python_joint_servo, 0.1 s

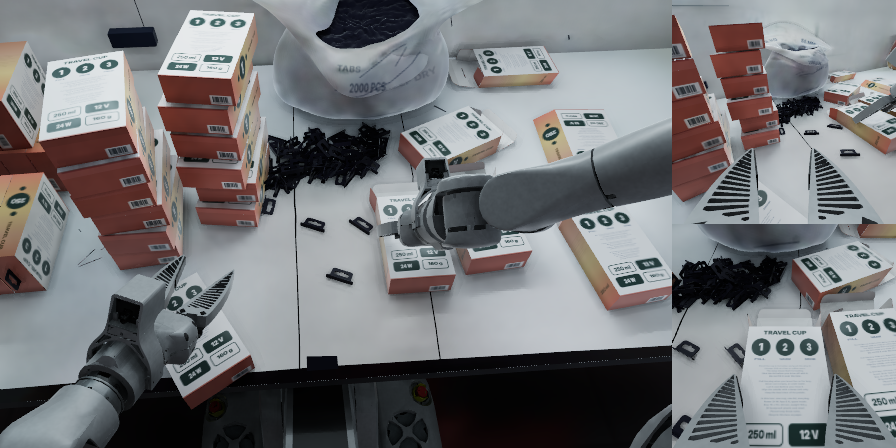R joints 34 -45 -152 -124 138 9 -43, 560 -199 59, 54 0 -84, 0 -100 0, 119. L joints 131 26 -12 -162 -25 46 1, 430 157 162, 86 -30 -41, -36 -93 -8, 70. Camera 16 -10 804, 61 -5 -79, -8 -100 0
right.servo_j([0.597, -0.791, -2.648, -2.160, 2.404, 0.162, -0.748])
right.gripper.move(0.119)
left.servo_j([2.291, 0.462, -0.207, -2.824, -0.431, 0.811, 0.020])
left.gripper.move(0.070)

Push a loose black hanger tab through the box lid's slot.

right.servo_j([0.596, -0.791, -2.652, -2.160, 2.404, 0.168, -0.749])
right.gripper.move(0.120)
left.gripper.move(0.069)
